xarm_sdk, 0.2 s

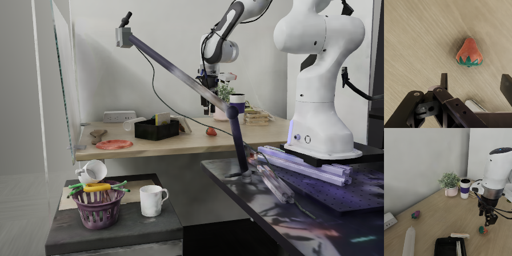R 561 137 106, 0 -2 -100, -73 68 -2, 67. Camera -860 633 306, 95 -27 -18, -28 -96 0
arm.set_servo_cartesian([560.7, 136.8, 106.5, -179.1, -0.6, -133.2])
arm.set_gripper_position(641)

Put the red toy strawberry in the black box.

arm.set_servo_cartesian([555.7, 136.1, 102.4, -180.0, 0.0, -137.2])
arm.set_gripper_position(645)
